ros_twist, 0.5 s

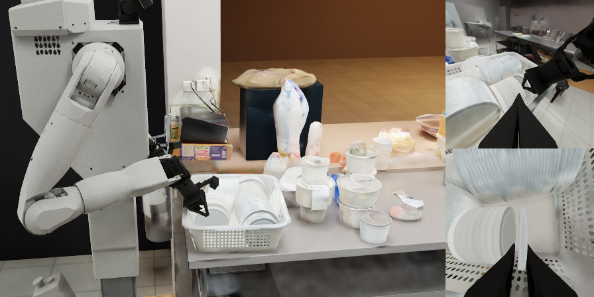R 321 -107 102, 54 8 -84, -11 -98 -16, 18. L 267 -5 190, 65 -72 -26, -72 -69 9, 0. Camera 152 -1744 936, 13 93 -34, 99 -14 0

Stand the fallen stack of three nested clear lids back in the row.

right_twist: {linear: {x: 0.002, y: 0.008, z: 0.016}, angular: {x: 0.04, y: 0.02, z: 0.00}}
right_gripper: {position: 0.017}
left_twist: {linear: {x: 0.000, y: 0.000, z: 0.000}, angular: {x: 0.00, y: 0.00, z: 0.00}}
left_gripper: {position: 0.000}
